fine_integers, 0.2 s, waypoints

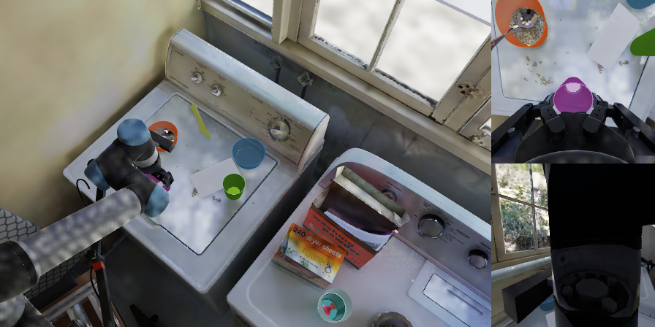R 531 160 122, 0 0 -100, 16 -99 0, 74. Camera 319 -397 1227, 35 30 -89, 64 -77 0
53061,15982,12248,-31313,-2522,-54,7387

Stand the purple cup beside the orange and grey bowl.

59973,17843,11748,-31263,-2532,56,3377
